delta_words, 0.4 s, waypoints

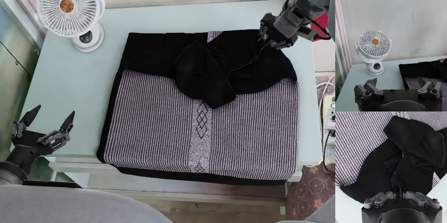R 90 790 597, -40 90 20, -70 -44 56, 9. L -385 695 418, 27 26 93, 96 -1 -27, 90. Camera 891, -16 86 48, 98 18 0

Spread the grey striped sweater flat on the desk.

R left 2 up 2 away 2 tipaway 0 close 9 L right 0 tipaway 0
